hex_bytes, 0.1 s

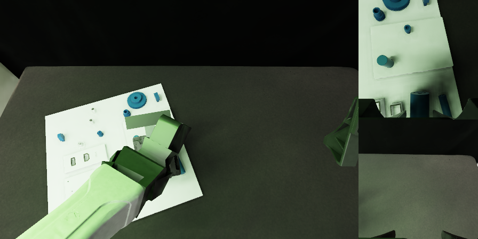R 286 335 132, 2 68 73, 100 -1 -2, 74. L -59 527 144, -8 86 50, 99 -1 17, 42. Camera 567, -2 88 47, 100 2 0

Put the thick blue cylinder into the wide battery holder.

8008008008008008000008008057FF7FC8087FC6D8
